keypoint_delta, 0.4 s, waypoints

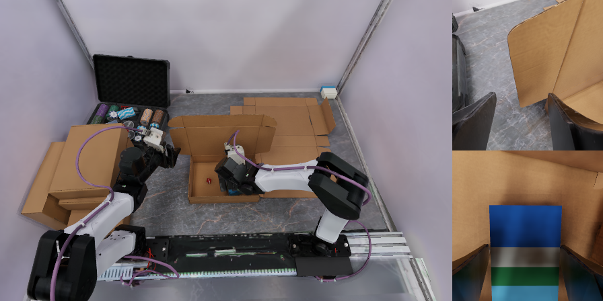R 41 839 408, -13 76 64, 98 -2 22, 77. L -188 707 475, 41 17 89, 91 0 -42, 55. Camera 866, 1 84 54, 100 -1 0

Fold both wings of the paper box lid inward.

R498501500496498501505497502 L500499500504497499495496503
